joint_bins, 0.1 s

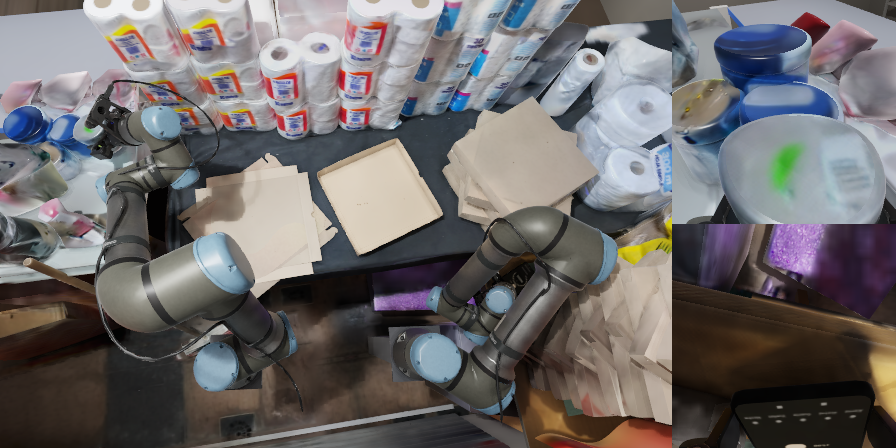R joints -122 -149 -150 56 71 -149, 201 -662 -141, 19 -47 -86, 93 38 0, 82. L joints -65 -108 -102 -15 131 -32, 607 600 306, 24 82 -51, 96 -28 -1, 78. Camera 67 0 1205, 29 -4 -96, -4 -100 3

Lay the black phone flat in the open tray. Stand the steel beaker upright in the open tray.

128 141 128 108 132 133 122 128 128 128 128 128 128 111
